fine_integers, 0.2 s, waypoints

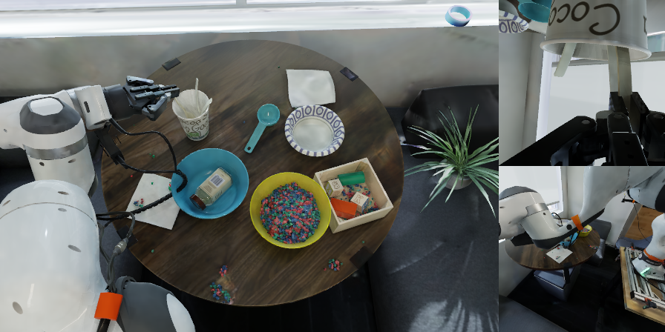R 796 170 158, 53 -77 -36, 80 59 -7, 10. Camera 275 -13 796, 46 1 -89, 1 -100 0
79554,17001,15840,8612,18043,-6815,958

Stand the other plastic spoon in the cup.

79563,17008,15851,8612,18041,-6812,2633
